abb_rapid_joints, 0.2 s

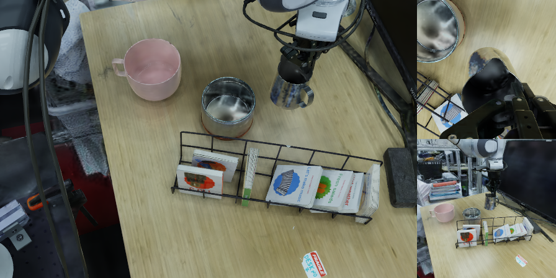R joints 25 38 -22 -81 13 119 83, 721 100 184, 3 -3 -100, 99 14 3, 7. Camera 329 -344 957, 17 42 -89, 92 -38 0
MoveAbsJ [25.4,38.3,-22.3,-80.9,12.8,119.1,83.3], vmax, fine, tool0;
g_MoveTo 6.7;

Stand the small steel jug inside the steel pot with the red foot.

MoveAbsJ [33.0,29.3,-25.1,-92.2,6.6,119.2,89.8], vmax, fine, tool0;
g_MoveTo 0.5;
